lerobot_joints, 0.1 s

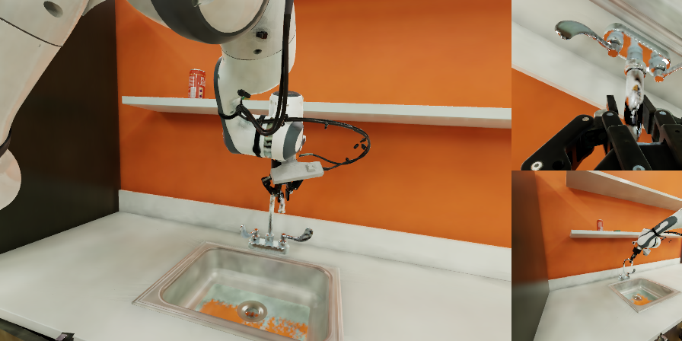R joints -70 36 54 -109 -32 155 -36, 697 -223 214, 48 4 -88, -45 87 -21, 28. Camera -83 -353 424, 95 27 -16, 29 -96 6
{"j1.pos": -70.2, "j2.pos": 36.4, "j3.pos": 54.3, "j4.pos": -108.6, "j5.pos": -31.6, "j6.pos": 155.2, "j7.pos": -35.5, "grip.pos": 32}

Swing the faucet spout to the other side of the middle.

{"j1.pos": -71.7, "j2.pos": 39.4, "j3.pos": 55.8, "j4.pos": -106.5, "j5.pos": -32.7, "j6.pos": 154.1, "j7.pos": -42.8, "grip.pos": 32}
